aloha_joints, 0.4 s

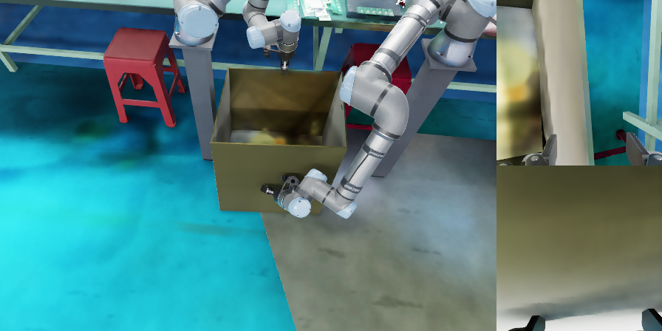R joints 56 -201 -37 -55 51 163, -331 112 238, 62 34 -71, 0 -90 -43, 87. L joints 202 -143 -142 23 108 203, 95 116 599, 34 0 -94, 94 0 34, 67. Camera -1091 153 1555, 56 5 -83, 11 -99 1
[3.534, -2.500, -2.482, 0.407, 1.888, 3.549, 0.76, 0.975, -3.516, -0.654, -0.962, 0.893, 2.842, 0.99]

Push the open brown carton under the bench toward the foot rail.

[3.492, -2.404, -2.531, 0.347, 1.895, 3.505, 0.76, 0.960, -3.512, -0.683, -0.930, 0.883, 2.839, 1.00]
